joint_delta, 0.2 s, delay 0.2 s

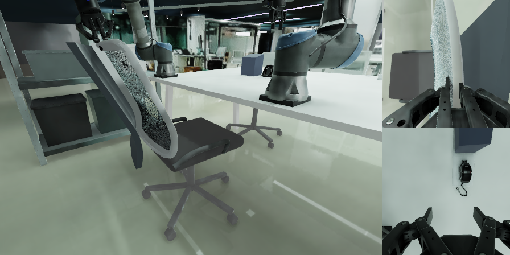R joints -37 -100 -85 -88 88 -38, 443 -128 296, 0 -5 -100, 100 1 0, 77. L joints -222 -121 -74 -62 110 -37, -537 -48 210, 11 -38 -92, -99 4 -13, 16. Camera -717 -849 192, 54 75 -39, 81 -59 -2

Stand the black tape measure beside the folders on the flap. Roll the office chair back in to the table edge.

R506523487490500506500 L534553414539491529484
